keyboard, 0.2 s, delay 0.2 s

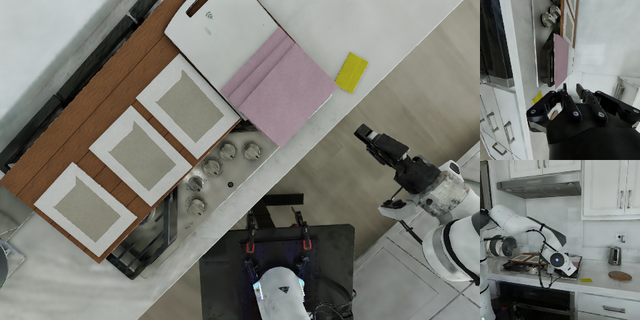R 298 593 -34, -68 39 61, -29 -92 26, 27. Camera 759, 4 99 -16, 100 -4 0

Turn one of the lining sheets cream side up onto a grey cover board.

> a11 f13 w2 i3 j3
